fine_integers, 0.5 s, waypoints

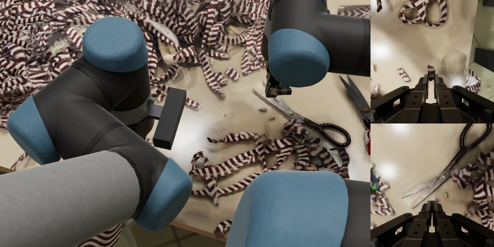R 700 -3 63, 0 0 -100, -93 -36 0, 3. L 492 191 60, 0 -1 -100, -100 -6 0, 8. Camera 163 -2 768, 50 16 -85, 31 -95 0
70043,-339,6257,25847,-17820,71,281,49243,19135,5955,22837,-21513,59,813

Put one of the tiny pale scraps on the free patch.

69986,-213,6234,25899,-17855,34,2100,49350,19091,6071,22844,-21519,99,361
